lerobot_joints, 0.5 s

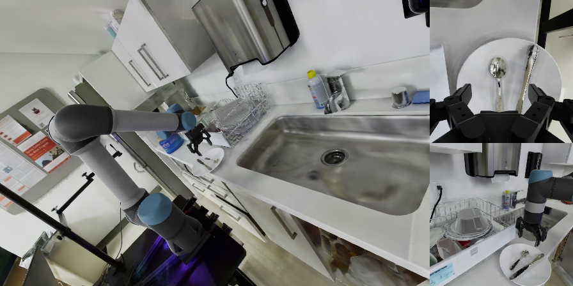R joints -161 -83 123 -130 -90 107, 381 275 256, 0 0 -100, -100 -3 0, 79. Camera 61 -732 751, 33 84 -43, 66 -53 -54
{"j1.pos": -160.6, "j2.pos": -83.1, "j3.pos": 123.1, "j4.pos": -129.8, "j5.pos": -90.2, "j6.pos": 107.5, "grip.pos": 93}

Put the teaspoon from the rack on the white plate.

{"j1.pos": -164.5, "j2.pos": -89.6, "j3.pos": 123.8, "j4.pos": -124.0, "j5.pos": -90.2, "j6.pos": 103.6, "grip.pos": 100}
